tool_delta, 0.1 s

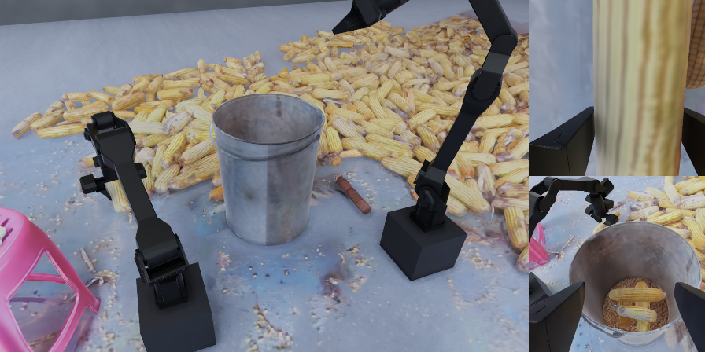R 164 181 819, -78 59 22, 36 13 92, 61. L -473 705 913, -5 100 7, 88 1 48, 48. Camera 761, 0 57 82, 100 1 0

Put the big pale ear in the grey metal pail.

R500500500500500500501 L502499485500501499456
